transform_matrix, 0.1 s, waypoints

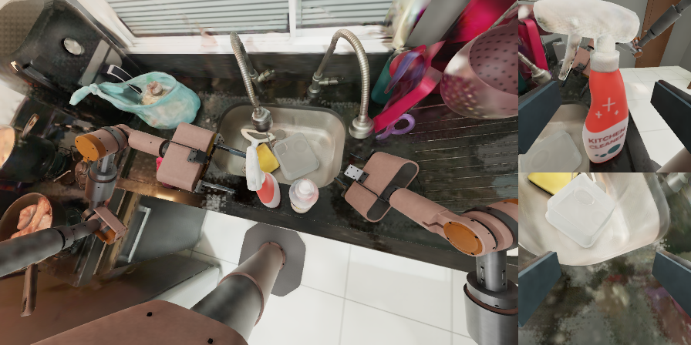R 477 -260 206, 50 41 -77, 86 -35 37, 78. L 376 0 377, -11 -98 -17, -99 11 0, 78. Camera 303 -149 752, 21 25 -95, 22 -96 -20
right matrix: 0.121 0.860 0.496 0.477 0.841 -0.355 0.409 -0.260 0.528 0.368 -0.766 0.206; gripper: 0.078
left matrix: -0.016 -0.994 -0.109 0.376 -0.168 0.110 -0.980 0.000 0.986 0.003 -0.168 0.377; gripper: 0.078

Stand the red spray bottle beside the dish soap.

right matrix: 0.118 0.860 0.496 0.477 0.839 -0.354 0.414 -0.261 0.532 0.367 -0.763 0.205
left matrix: -0.009 -0.994 -0.106 0.377 -0.177 0.106 -0.978 0.009 0.984 0.010 -0.177 0.388
